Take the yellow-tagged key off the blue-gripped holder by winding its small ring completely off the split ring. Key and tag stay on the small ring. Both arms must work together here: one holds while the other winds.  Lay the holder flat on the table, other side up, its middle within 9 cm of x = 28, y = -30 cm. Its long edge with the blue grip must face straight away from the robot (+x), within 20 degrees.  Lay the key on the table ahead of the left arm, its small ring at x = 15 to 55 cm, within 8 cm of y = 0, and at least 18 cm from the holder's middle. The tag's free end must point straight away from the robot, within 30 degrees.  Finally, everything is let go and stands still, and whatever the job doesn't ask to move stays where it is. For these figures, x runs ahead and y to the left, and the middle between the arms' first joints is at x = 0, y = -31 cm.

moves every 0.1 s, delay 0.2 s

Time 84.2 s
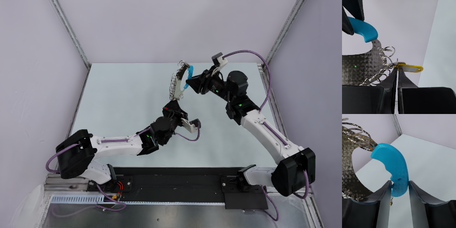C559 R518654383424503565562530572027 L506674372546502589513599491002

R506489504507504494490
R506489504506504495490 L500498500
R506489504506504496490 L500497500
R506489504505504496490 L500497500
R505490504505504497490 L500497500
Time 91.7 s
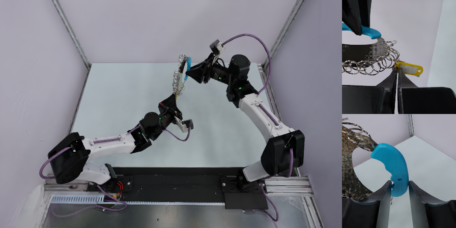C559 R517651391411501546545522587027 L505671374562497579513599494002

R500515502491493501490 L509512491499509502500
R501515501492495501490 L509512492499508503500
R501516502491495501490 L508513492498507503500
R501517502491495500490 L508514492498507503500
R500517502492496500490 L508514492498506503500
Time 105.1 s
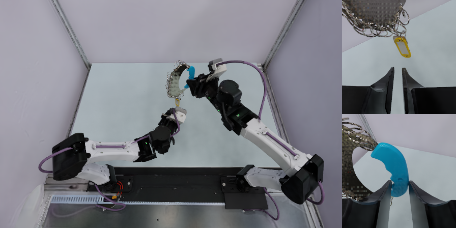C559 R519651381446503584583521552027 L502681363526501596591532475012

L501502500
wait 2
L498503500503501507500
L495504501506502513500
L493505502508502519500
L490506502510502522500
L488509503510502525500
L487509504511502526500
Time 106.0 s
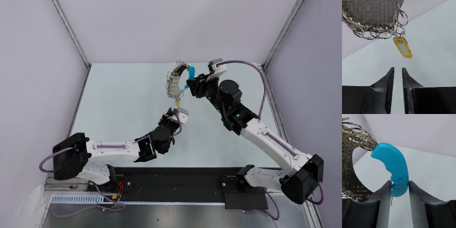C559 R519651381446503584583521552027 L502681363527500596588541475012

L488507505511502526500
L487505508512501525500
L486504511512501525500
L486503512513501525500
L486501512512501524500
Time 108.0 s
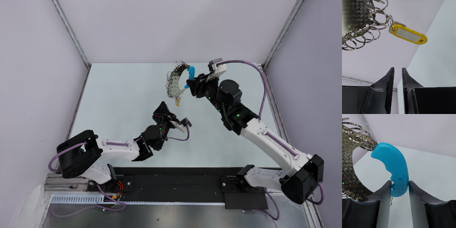C559 R519651381446503584583521552027 L494681371533492594539592494012

hold
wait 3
R500500501500499501490 L505500498497500497500
R501501502499497502490 L509499496495500494500
R501502503498496503490 L513497494493500491500
R502503504498496504490 L516494493492500489500
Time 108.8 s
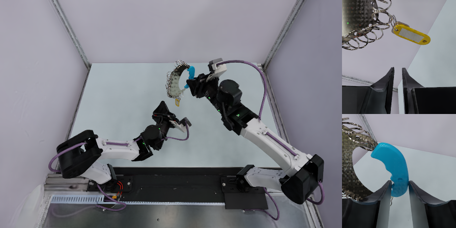C559 R519651380446503584582521553027 L493680371533491594540592495012

R501503504498495504490 L519489493492499487500
R499504504497494504490 L517488494492499487500
R498505505497494504490 L516488494491498487500
R498506505497494504490 L514489495491498487500
R497504504499496503490 L510490496493498490500
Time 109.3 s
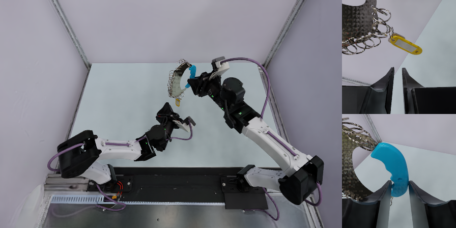C559 R520651381442504581579526555027 L499680369534495594549586487012

R498502503499496504490 L509490496493498491500
R498502503500496504490 L508490496494498492500
R499503504499497503490 L509487495494498491500
R499505505499497503490 L509485495494498490500
R499507505498497502490 L508485496494498491500
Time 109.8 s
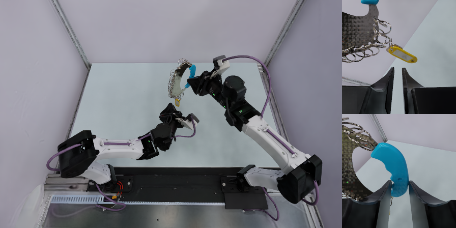C559 R519651382438503578575531558027 L502679368532499595556581482012

R499507505498497502490 L508485496495498491500
R500506505499497502490 L506486496496498492500
R500505504 L504488496497498494500
R500504503 L502490497498498495500
R500504502 L501490498498498496500
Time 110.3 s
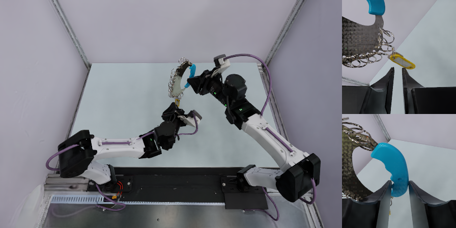C559 R519652383435504576572534560027 L505676367532501595562575478012

R500505502 L502489498499498496500
R500506503 L502489498499499497500
R501507503 L502489498500499497500
R501508503 L500494499
R501508501 L498497499
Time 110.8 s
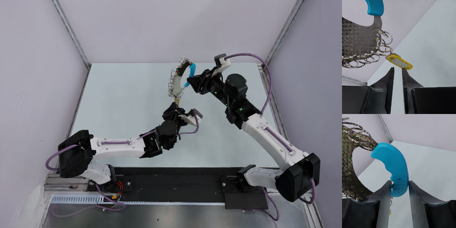C559 R519651383434502575571534562027 L506675367531502595565573478012

R500505500 L498498500
R500502500 L499497500
L500498500
hold
hold
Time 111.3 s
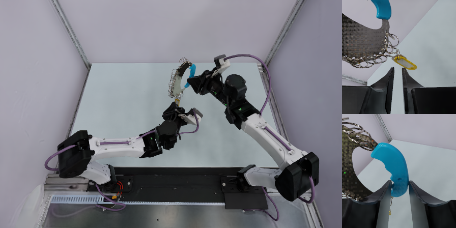C559 R519653383434503575571534561027 L506674366530502595565573478012

hold
L503497501
L506495502
L508495504
L508498505
L507504506
L507509507499500504500
L506512507498500505500
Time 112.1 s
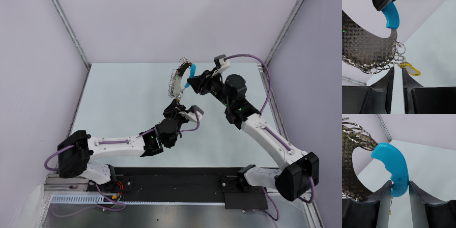C559 R519653383434503575571534561027 L507670367530499595568570479012

L505512505498500504500
L504511504499501504500
L503511504499500504500
L503511504499500504500
L503511504499500503500
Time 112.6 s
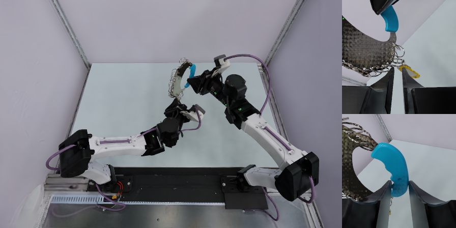C559 R519653383434503575571534561027 L508670367530500595568570479012

L503510504499500503500
L502506503
L500502502
hold
hold
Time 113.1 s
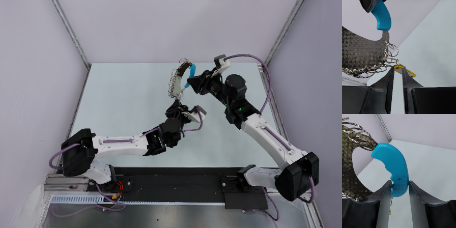C559 R519653383434503575571534561027 L509672368530502595566572478012

hold
hold
L499500502
L498501503
L498501503
L499501502
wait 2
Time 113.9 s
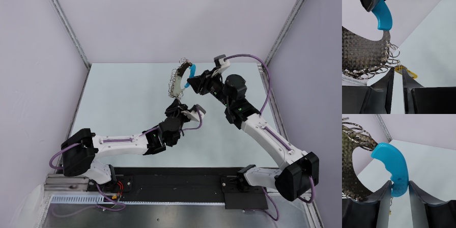C559 R519653383434503575571534561027 L508672369530502595566572478012

hold
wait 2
L500501500500500500489
L500502499500500500489
L500501499500500500495
L499501500
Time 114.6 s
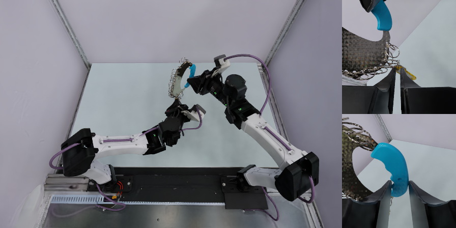C559 R519653383434503575571534561027 L509672369530502595566572478004

hold
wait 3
R501499501500498499490 L500501500502502506499
R502497503501497498490 L500501500504504512499
R503496504502495498490 L500501500506506517499
R504496504503493497490 L499502500508507520499
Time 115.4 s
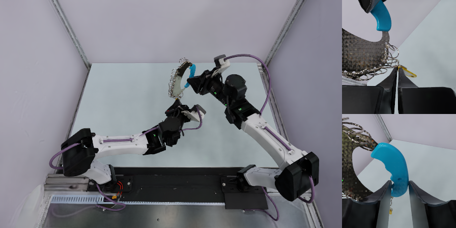C559 R519653384434503575571535561027 L509672369531502595564573478002

R503496503504492497490 L499502499508508522499
R503493502505492497490 L499500499509508522499
R501491502506491497490 L498497498509508521499
R501490503506491496490 L498496498510509519499
R500489503507490496490 L497495497510509518499
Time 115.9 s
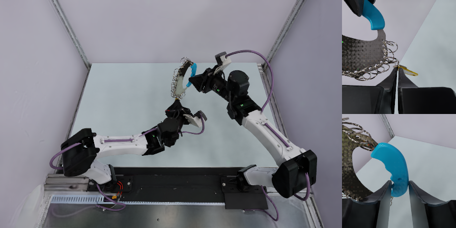C559 R521654385429505571568534566027 L509674370537503593544588480002

R501490503508490496490 L497495498510509518499
R502491503508491497490 L498496498510508518499
R503491504509492496490 L497497498510508518499
R502492507508492497490 L497496498508508513499
R500491509508492498490 L496495497506508509499
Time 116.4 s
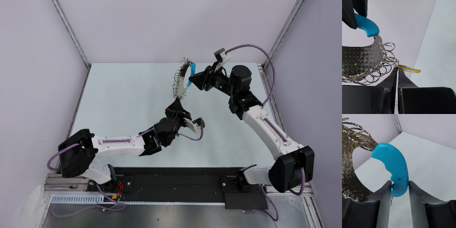C559 R520653386421505561560531574027 L509673370546502589522597486002

R500492510508493499490 L496495497504508505499
R500493511508493499490 L497495496503509504499
R502493511508495499490 L497495496503508502499
R503492510508498499490 L498495496502506501499
R505493509507500499490 L499495495502504500499
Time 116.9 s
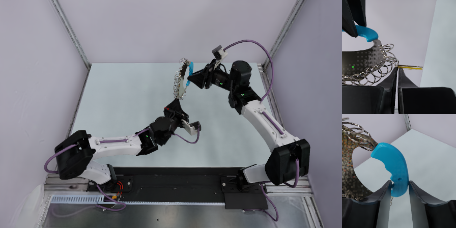C559 R519654387414505552551530581027 L509674371553503585510599490002

R506493508507502499490 L499495495501503500499
R506493508507503499490 L498495495
R506492508507503499490 L498495495
R506493508507503499490 L498495496
R507493509507504499490 L499496497
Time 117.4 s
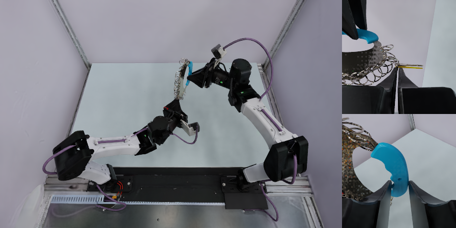C559 R518654387412505548547530583027 L509673371556503583509599491002

R505497507504504499490
R505499507503504499490 L500502500
R504500506502504499490 L500503500
R504500506502503500490 L500503500
R504500506501503500490 L500503500
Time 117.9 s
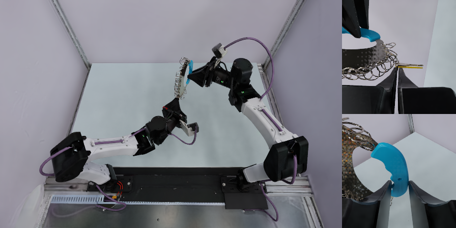C559 R519652387412503548547526584027 L508672370557501582510599492002

R504500505500503500490 L500503500
R504499505500503500490 L500503500
R503499504501503500490 L499503501
R503499504 L499503501
R503499504 L500503501
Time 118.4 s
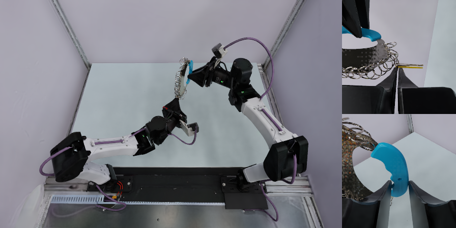C559 R519652388413503548548525584027 L508671370557501582510599492002

R503499504 L500503500
R503499503 L500503500
R502499503 L500503500
R502499503 L500503500
R502499502 L500503500
R502499502 L500503500
R502499502 L500503500
R502499502 L500503500
R501499502 L500503500
R501499502 L500503500
R501499501 L500503500
R501499501 L500503500
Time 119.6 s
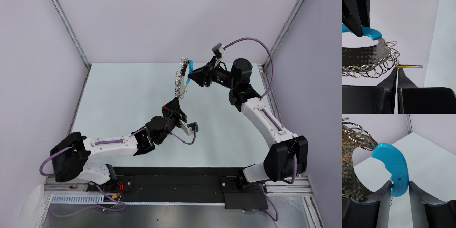C559 R519652388413503550549525584027 L508671370557501582510599492002

R501499501 L500503500
R501499501 L500503500
R501499501 L500503500
R499500503499498501490 L500503500500503501499
R498501505499496501490 L500503500500506500499
R497501506499495501490 L501503499500507500499
R496498506499492502490 L502501497501509500499
R494492504500490503490 L502496496502511498499
R495488502502490503490 L502493495502510497499
R496486500503492503490 L503492494502508497499
R499485498504494502490 L505492493502506498499
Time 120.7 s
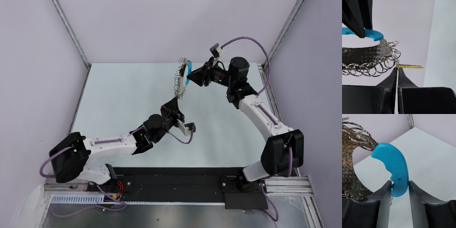C559 R518657391412506547546530584027 L507674372561503579508599490002

R500485497504495502490 L505492493502505498499
R500486497504495502490 L504493493502505498499
R500486497504495502490 L504493493502505498499
R500487498504496502490 L504494494502504498499
R500487498504496502490 L504494494502504498499
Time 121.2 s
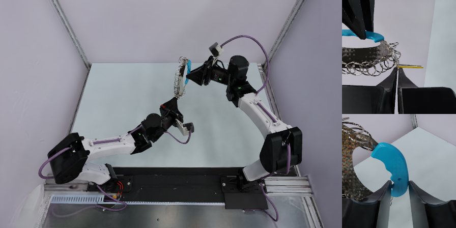C559 R517656392411506544544530585027 L507674372563502578508599490002

R500487498504496502490 L504494494502504499499
R500488498504496502490 L503494494501504499499
R500488498504496502490 L504495494501504499499
R500488498504496501490 L504495494501504499499
R500488498503496501490 L504495494501504499499
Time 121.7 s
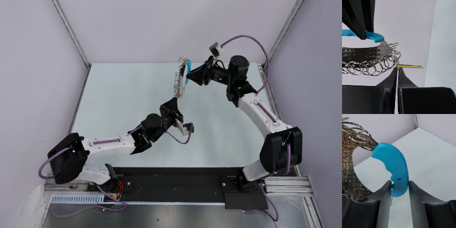C559 R517656391410505544543530585027 L507673372563502578509599491002

R500489499503497501490 L504495494501504499499
R500489498503497501490 L504495494501504499499
R500489498503497501490 L504495494501504499499
R500489499503497501490 L504495494501504499499
R500489499503497501490 L504495494501504499499
R500489498503497501490 L504495494501504499499
R500489499503497501490 L504495494501504499499
R500489498503497501490 L504495494501504499499
R500489499503497501490 L504495494501504499499
R501489496503500502490 L504495494498501496499
R502489493502503502490 L504495494496498493499
R504489491501506502490 L504495494493495491499
R506488488501510502490 L504495494491493489499
R506487487501512502490 L504495496490491487499
R506489488500513503490 L503497498489490487499
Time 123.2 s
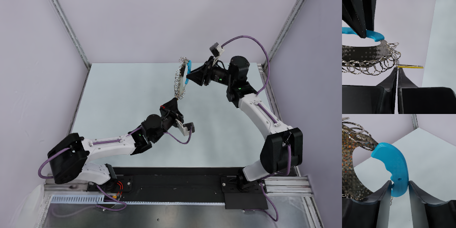C559 R518656391411505545544530584027 L507673371562501579513598489002

R504495491498510502490 L503501499491492491514
R501500494497506502490 L502505500493494495511
R498501494496502502490 L501506501495496499509
R487506481494492501490 L502500502498498498500
R477509471492485501490 L504496501499499497500
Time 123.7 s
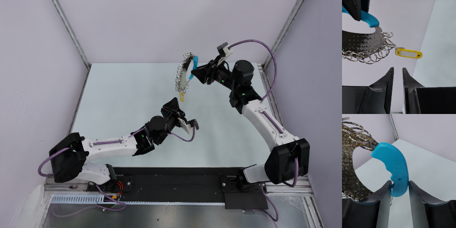C559 R524651394424500565563525574027 L507673370555502583524595482013

R474510467492482501490 L505493501500500496500
R475510468492482501490 L502492496500500497500
R477510470492483501490 L499490491501500497500
R479510472492488502490 L497489489498496492500
R484509477493494502490 L495489489495493486500
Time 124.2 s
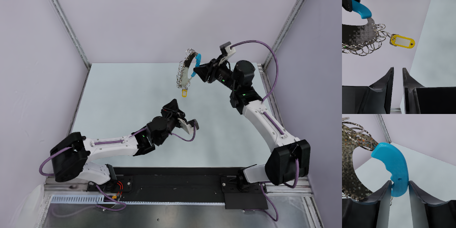C559 R525650395427500568566526571027 L507675369553505584524595480013

R488507480495499502490 L494489491493489481500
R493502484497504502490 L494487494492487478500
R496500488498507502490 L496486498492485477500
R498501490498509502490 L498488501492485476500
R498502494498506502490 L498493502494488483500
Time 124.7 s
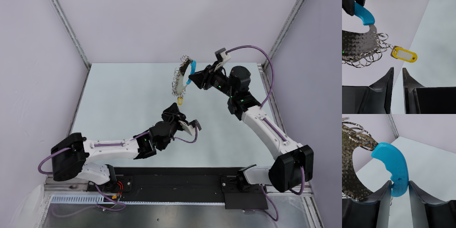C559 R520652387426502567564531570027 L507675365547504588538589476013

R499504495498507501490 L498497503494489484500
R499504496498507501490 L499495503494489484500
R498504495498505501490 L501493502495491485500
R498502496 L502494501497494489500
R498500498 L500496500499497494500
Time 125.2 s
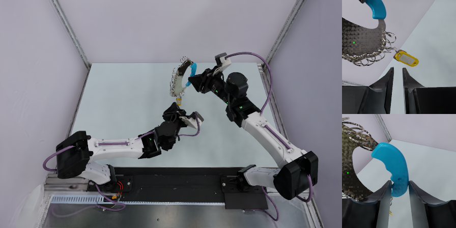C559 R520653385434503575571533562027 L507674366534502594559577477013

R497500499 L500497500500498497500
R496501498 L501496500
R495501497500496501490 L502496500
R494501497500496501490 L502495500
R494500497500496501490 L502495500
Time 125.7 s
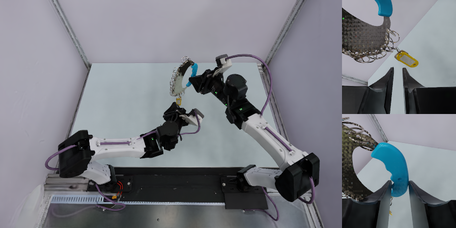C559 R521653385438503578574534558027 L506674366530502595565573478013

R495498498501496501490 L501496500
R495497498501497500490 L501497500
R496497498501497500490 L501498500
R497497500
R498497500
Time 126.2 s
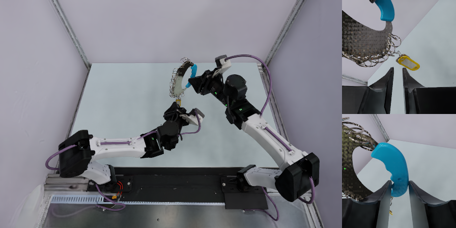C559 R521654384436504577573535559027 L507673366530502595565573478013

R499497501
R500497502
R500497502
R500498502
R500498502
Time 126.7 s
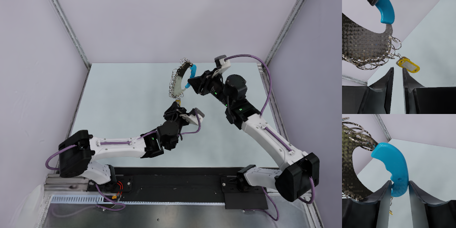C559 R520654383435504576572535560027 L507673366530501595566572479013

R500498502
R500497501
R501497501
R501496500
R501497500
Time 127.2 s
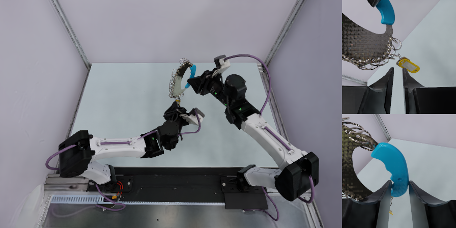C559 R520654384435504576572535560027 L507673366530501595566572479013

R501498500
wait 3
L501501502498499496500
L502501503497498492500
L502501505496496488500
L501503506495495486500
